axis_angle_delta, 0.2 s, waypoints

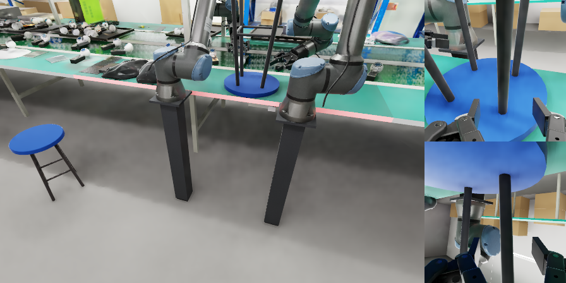R 231 -168 889, -62 72 -31, -73 -68 -11, 61. L 387 47 887, -86 -37 -37, -37 93 -5, 62. Camera -962 -248 1304, 75 26 -61, 32 -95 -2

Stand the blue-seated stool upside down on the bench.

done
